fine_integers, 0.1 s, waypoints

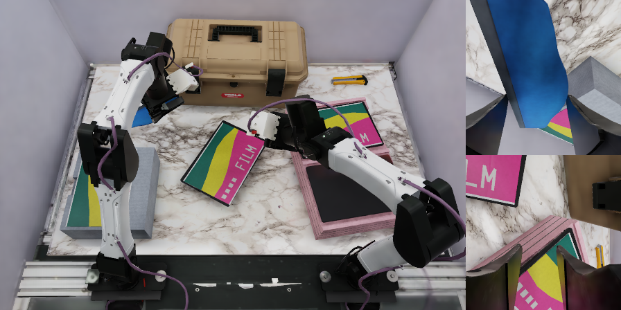R 366 -115 162, 60 40 -69, 79 -20 58, 42. L 444 260 159, 22 3 -98, -82 -53 -20, 66. Camera -156 25 960, 49 0 -87, 0 -100 0
36565,-11542,16161,20233,18948,11794,4236,44407,26007,15918,-26281,14458,-2659,6550

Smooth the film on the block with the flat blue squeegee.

38468,-17409,23254,22657,15214,13516,5011,44585,28909,15464,-22306,20478,-1685,4784
